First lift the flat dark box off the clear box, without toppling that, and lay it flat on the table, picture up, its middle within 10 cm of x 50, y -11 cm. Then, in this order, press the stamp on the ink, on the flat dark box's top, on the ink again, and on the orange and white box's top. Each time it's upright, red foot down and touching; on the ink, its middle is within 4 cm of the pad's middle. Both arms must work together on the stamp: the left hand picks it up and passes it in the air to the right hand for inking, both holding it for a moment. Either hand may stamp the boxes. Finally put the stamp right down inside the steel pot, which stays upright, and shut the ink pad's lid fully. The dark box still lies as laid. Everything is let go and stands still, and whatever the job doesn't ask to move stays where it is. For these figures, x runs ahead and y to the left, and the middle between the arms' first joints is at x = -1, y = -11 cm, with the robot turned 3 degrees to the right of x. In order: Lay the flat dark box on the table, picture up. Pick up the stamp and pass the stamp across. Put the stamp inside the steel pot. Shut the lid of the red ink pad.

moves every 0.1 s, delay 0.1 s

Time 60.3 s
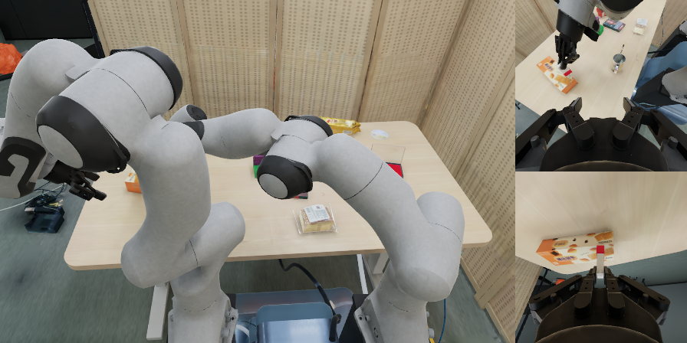C543 R399700478435573520468496405014e520621394 L388675423549582529551500414082e449564356

R476497504504500501490
R482494504504500500490
R486492504504501500490
R490494503504501499490
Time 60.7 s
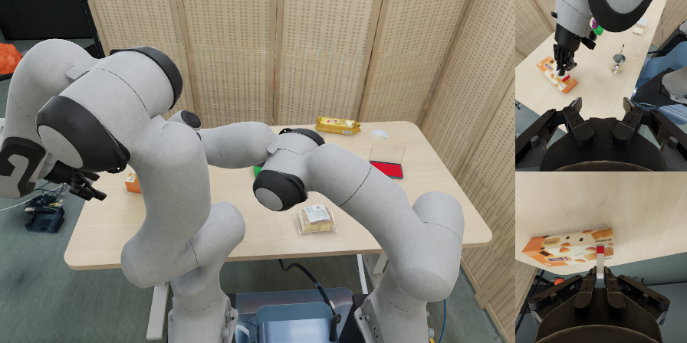C543 R393704478434572519469497405014e518630394 L388675423549582529551500414082e449564356

R493496502503501499490
R494498501503501499490
R495501501503501498490
R496502501503501498490
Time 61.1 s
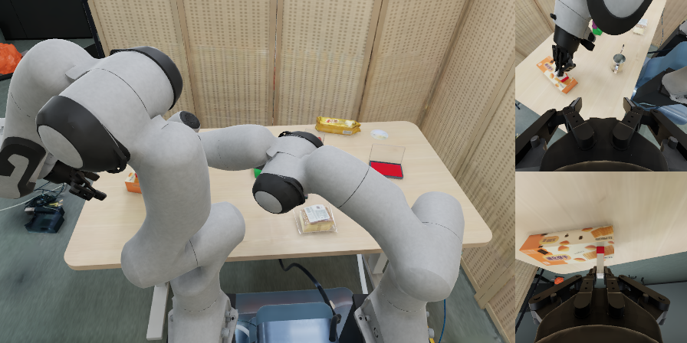C543 R392704479433572520469497405014e518633395 L388675423549582529551500414082e449564356

R497505501503501498490
R497507501503501498490
R497508500503501498490
R498509500503501498490
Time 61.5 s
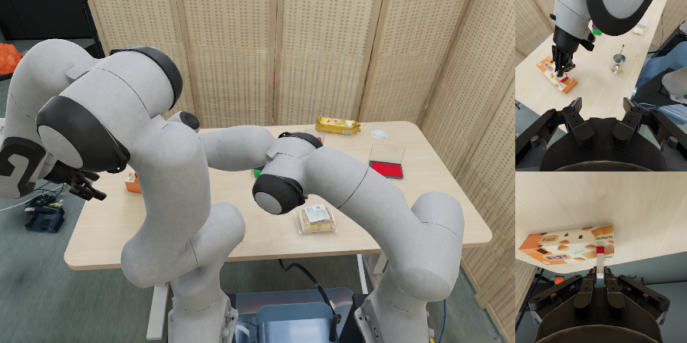C543 R392704479433571520469497405014e518633395 L388675423549582529551500414082e449564356

R498509500502501498490
R498509500502501498490
R499509500502501498490
R499509500502501498490
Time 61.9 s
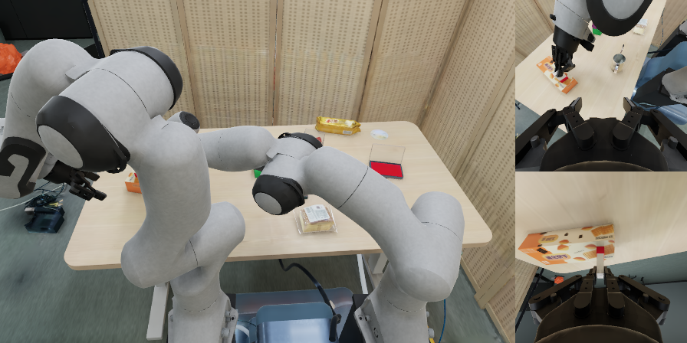C543 R392704479433571520469497405014e518634395 L388675423549582529551500414082e449564356

R499509500502501497490
R499509500502501497490
R499509500502501497490
R499509499502501497490
R500503499502501497490
R500497499502501497490
R506483495502500497490
R511469490502500497490
R526458479502498497490
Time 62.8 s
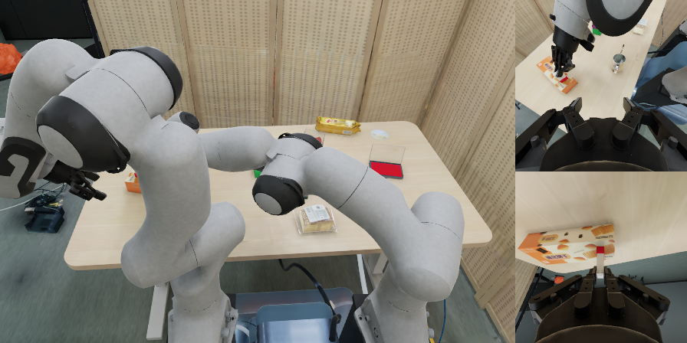C543 R392704479432571520469497405014e518633395 L388675423549582529551500414082e449564356

R539448468503497497490
R546449460502496498490
R551453455501496499490
R553461454501496498490
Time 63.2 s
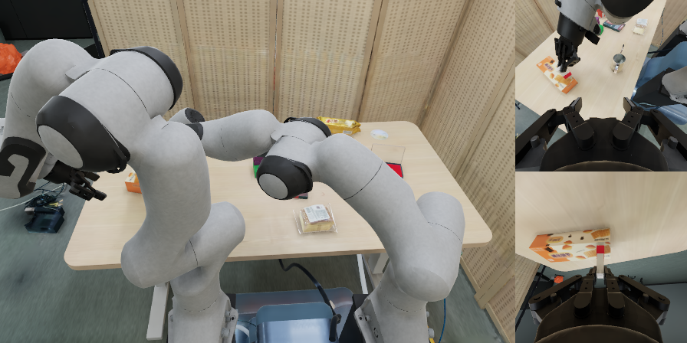C543 R398698475433571520470498405014e521619393 L388675423549582529551500414082e449564356

R544469463502497498490
R544474465502497498490
R544477465502498499490
R546478464503497499490
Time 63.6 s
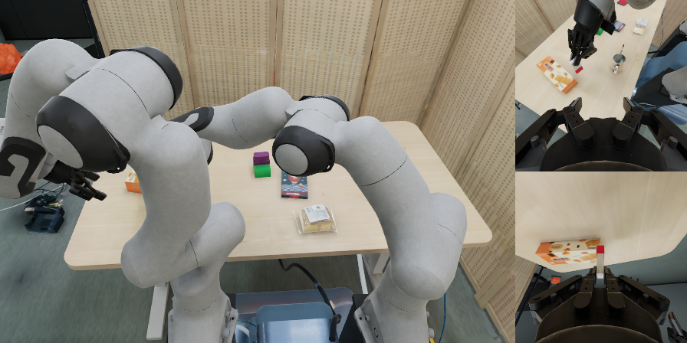C543 R409695465433572517473497404014e528603392 L388675423549582529551500414082e449564356

R540477469503497499490
R541475469503497499490
R543474468503497500490
R546475466504497500490
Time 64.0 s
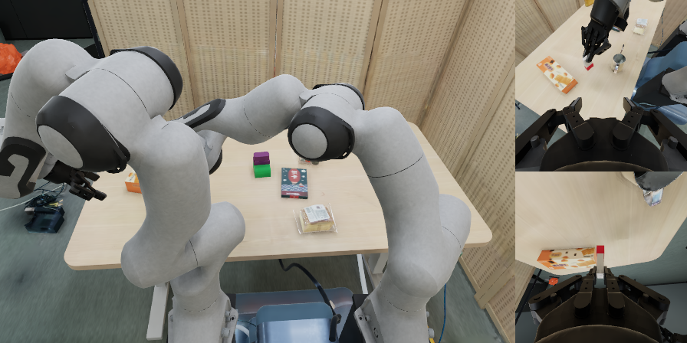C543 R419695457433572515475497403014e535595392 L388675423549582529551500414082e449564356

R540476471504497499490
R542478471504497499490
R543479470504497499490
R545481468504497499490
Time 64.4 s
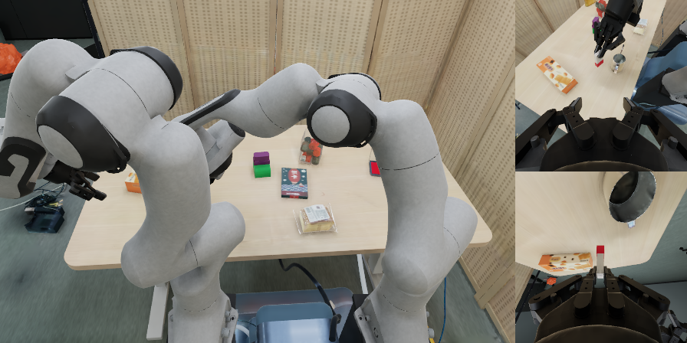C543 R428694449431572513477496403014e543588392 L388675423549582529551500414082e449564356

R541482473505497498490
R538482476505497498490
R535483479505498498490
R532484481505498498490
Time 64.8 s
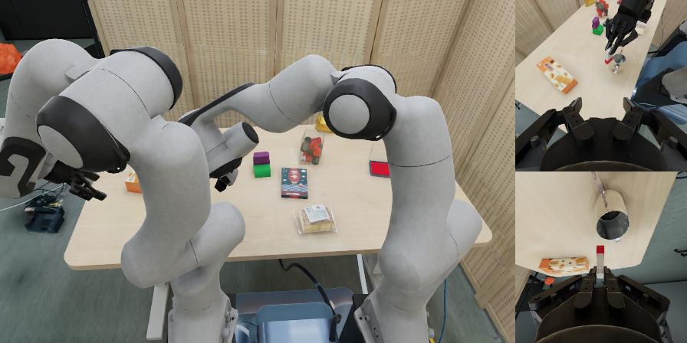C543 R437694442431571512479496402014e548583391 L388675423549582529551500414082e449564356

R528485483504498498490
R525485485504498499490
R522484487504498499490
R519484491504498500490
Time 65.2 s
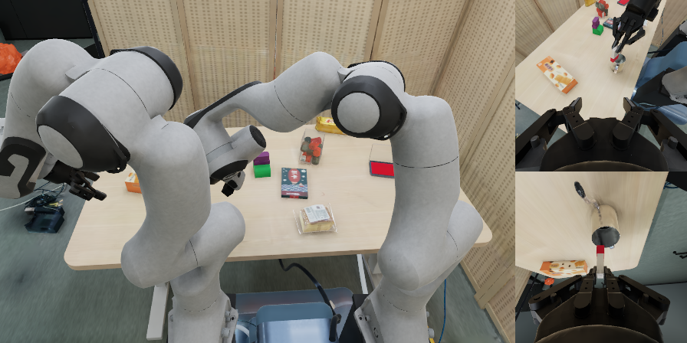C543 R442694438432572512479496402014e551580388 L388675423549582529551500414082e449564356

R518484492504498500490
R517484492504498500490
R518485492504498499490
R519485492503498499490
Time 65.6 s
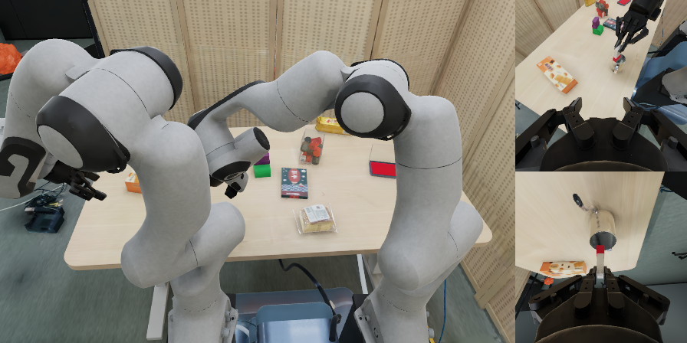C543 R444695436432572512479497402014e552579387 L388675423549582529551500414082e449564356

R517485493503498500490
R515484495503498500490
R513484496504498500490
R512484497504499500490
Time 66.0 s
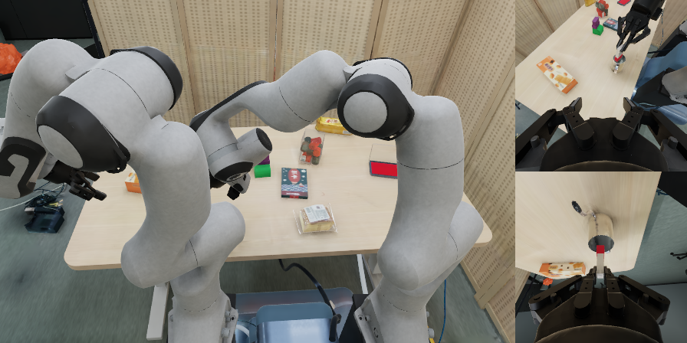C543 R446695435432572511480496402014e553578386 L388675423549582529551500414082e449564356

R511484497504499500490
R511484497504499500490
R510484498503499500490
R507485500
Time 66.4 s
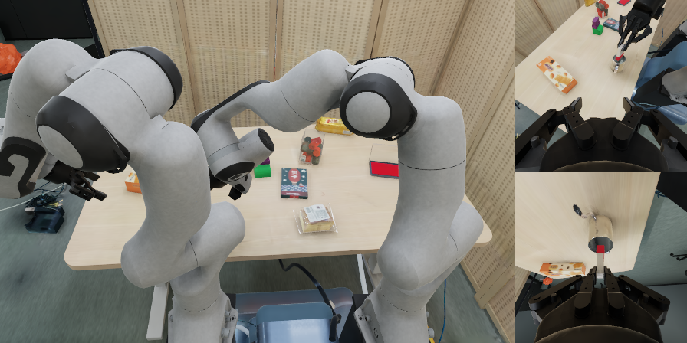C543 R447694434432572512481498402014e554577385 L388675423549582529551500414082e449564356

R504489501
R501494502
hold
R498503501
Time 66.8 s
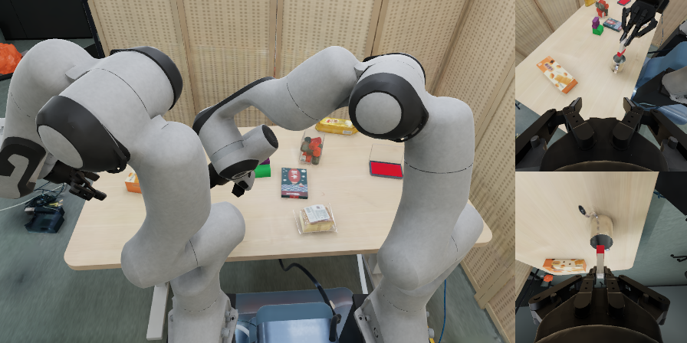C543 R449690434431572513482500402014e556574382 L388675423549582529551500414082e449564356

R498504501
R497504501
R497503501
R497503501
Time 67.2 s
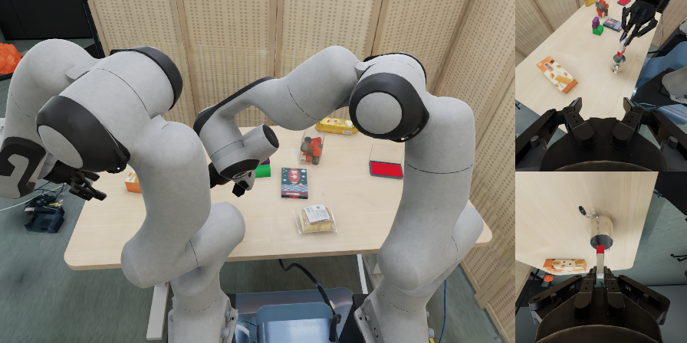C543 R449690434431571513481500402014e556574382 L388675423549582529551500414082e449564356

R497503501
R497504500
R497503500
R497502500
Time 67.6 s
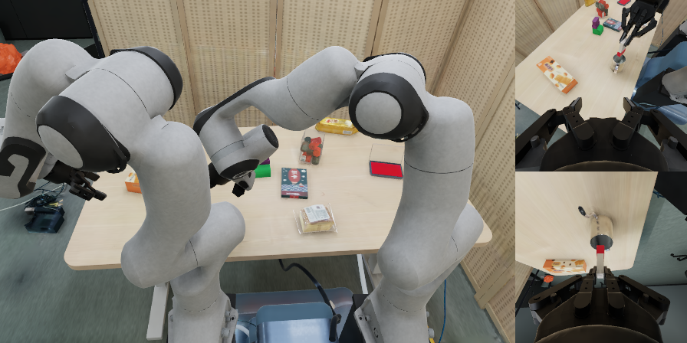C543 R449690434431572513481499402014e556575382 L388675423549582529551500414082e449564356

R497501501
R497499501
R497499501
R498499501
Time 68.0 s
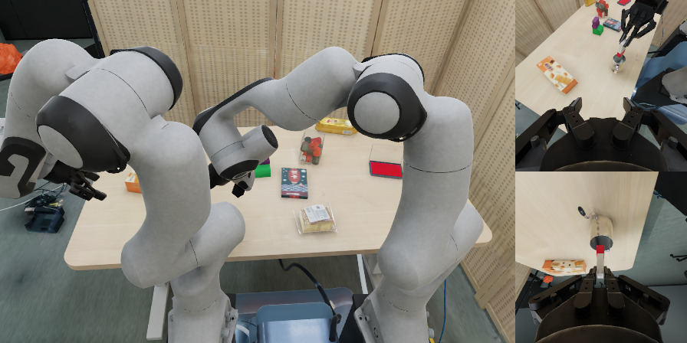C543 R449691434431572512481499402014e556575382 L388675423549582529551500414082e449564356

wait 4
R501502500
R501503500
R500506499
R499509499
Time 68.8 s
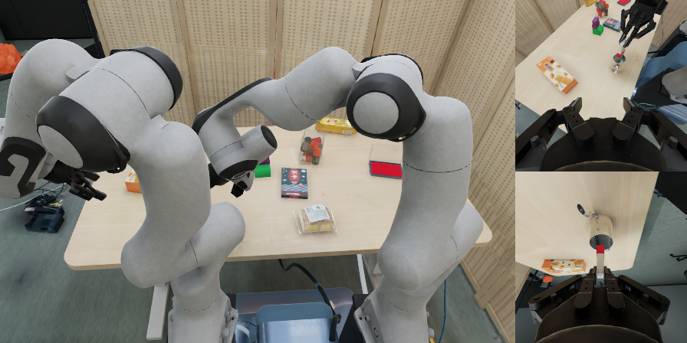C543 R448691434431572512482499402014e555575383 L388675423549582529551500414082e449564356

R498514499
R497518500
R497522501
R497524502
